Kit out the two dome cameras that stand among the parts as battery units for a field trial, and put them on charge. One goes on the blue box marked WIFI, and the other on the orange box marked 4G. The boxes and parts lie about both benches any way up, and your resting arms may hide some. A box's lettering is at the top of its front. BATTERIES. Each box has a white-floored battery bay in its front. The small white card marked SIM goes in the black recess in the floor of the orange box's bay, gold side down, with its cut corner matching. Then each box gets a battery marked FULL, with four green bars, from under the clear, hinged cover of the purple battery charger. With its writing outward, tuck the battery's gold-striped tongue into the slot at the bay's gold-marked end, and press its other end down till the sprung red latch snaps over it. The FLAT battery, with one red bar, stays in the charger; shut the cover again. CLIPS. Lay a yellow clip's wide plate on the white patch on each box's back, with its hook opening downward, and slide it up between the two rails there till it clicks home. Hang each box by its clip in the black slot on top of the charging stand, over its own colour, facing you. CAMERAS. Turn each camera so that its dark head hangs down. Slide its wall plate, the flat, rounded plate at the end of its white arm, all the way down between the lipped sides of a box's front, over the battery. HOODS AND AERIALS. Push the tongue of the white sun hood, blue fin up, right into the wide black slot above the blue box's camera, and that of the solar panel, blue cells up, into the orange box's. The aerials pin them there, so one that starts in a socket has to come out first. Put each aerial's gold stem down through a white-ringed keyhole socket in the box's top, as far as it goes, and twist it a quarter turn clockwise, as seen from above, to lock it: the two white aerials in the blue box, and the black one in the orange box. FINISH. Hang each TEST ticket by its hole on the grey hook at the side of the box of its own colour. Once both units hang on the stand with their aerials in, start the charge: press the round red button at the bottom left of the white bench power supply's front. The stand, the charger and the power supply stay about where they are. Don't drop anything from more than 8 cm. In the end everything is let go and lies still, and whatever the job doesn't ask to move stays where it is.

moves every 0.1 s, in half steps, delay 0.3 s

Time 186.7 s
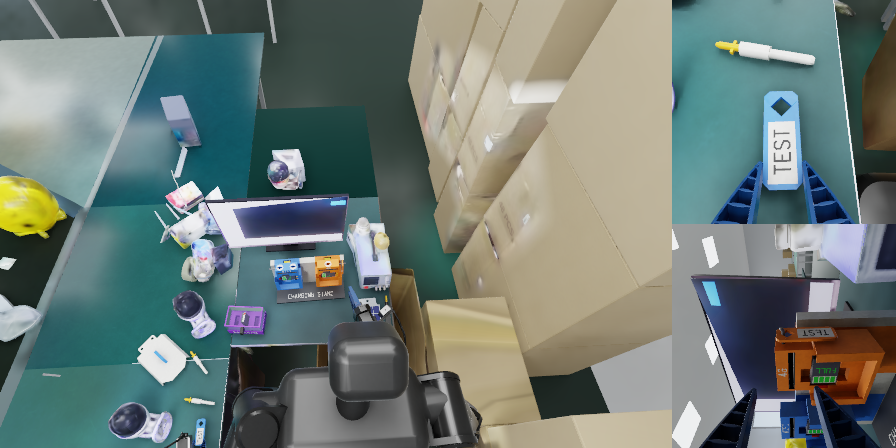C557 R514813383464498593500600502046e586795274 L384858267494571570600498510029e428758214

L518468626504504468500
L520468625504504468500
L522468625502504467500
L524468624503502465500
L528464625505502466500e449520565
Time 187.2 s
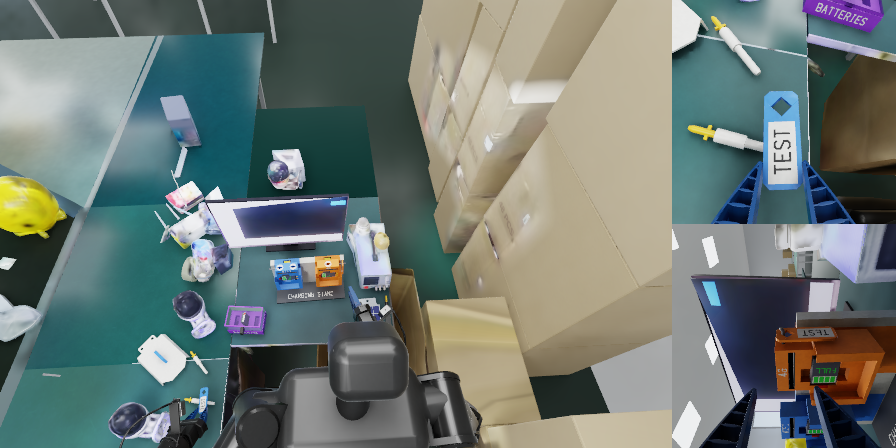C557 R514813383464498593500600502046e586795274 L386846292512568572596473509029e414749219

L531464622505502466500e457526568
L533464623506504464500
L536462621506504462500
L540462621506502462500
L545460620506502462500
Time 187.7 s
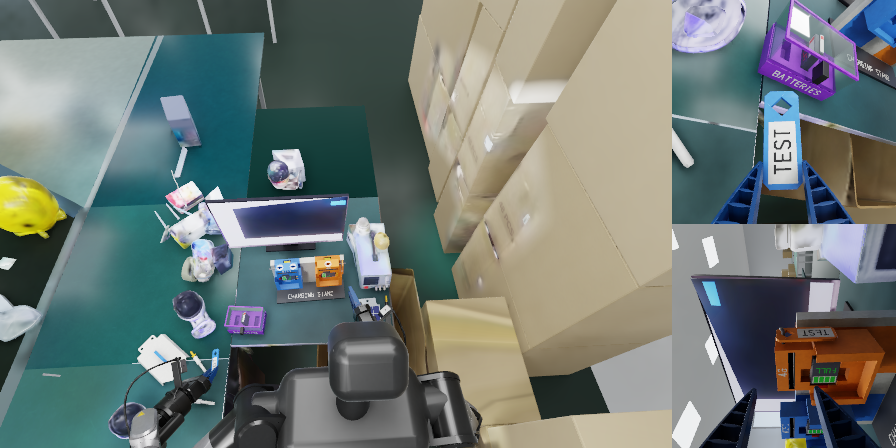C557 R514813383464498593500600502046e586795274 L393837323533559574582443508029e400752235

L552460618504502461500
L554458617505502460500
L560456612507502458500
L563456609507500458500
L569456605506502458500
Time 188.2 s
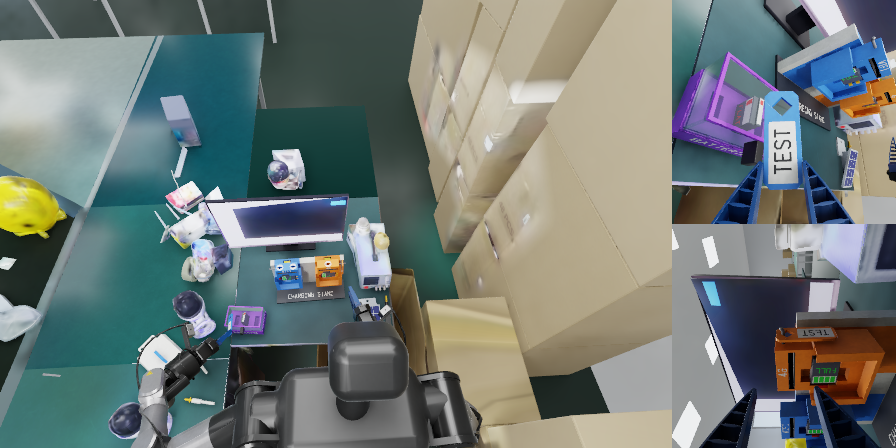C557 R514813383464498593500600502046e586795274 L405828353552541575557418505029e395761256

L574456602506502458500
L579454600506500456500
L583454595506500456500
L562466567504502468500
L541476543503502478500
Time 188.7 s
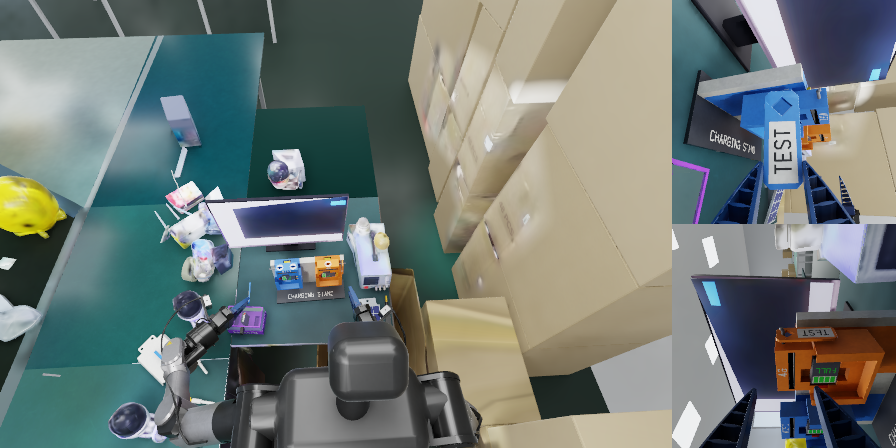C557 R514813383464498593500600502046e586795274 L422818379563515576522402502029e400773277

L515488520501500490500
L506494506
hold
hold
hold
